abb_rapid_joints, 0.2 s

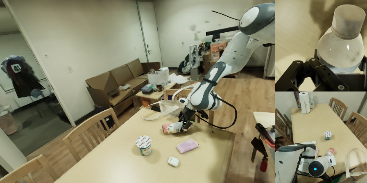R joints -72 67 32 -119 -18 183 -67, 516 -236 29, 43 25 -87, -48 88 2, 64. Camera 329 437 659, 52 -76 -40, -85 -47 -22
MoveAbsJ [-71.6,66.9,32.1,-118.8,-18.0,183.1,-67.0], vmax, fine, tool0;
g_MoveTo 63.8;

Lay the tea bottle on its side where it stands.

MoveAbsJ [-70.5,67.1,31.0,-119.1,-18.2,185.4,-67.0], vmax, fine, tool0;
g_MoveTo 23.9;
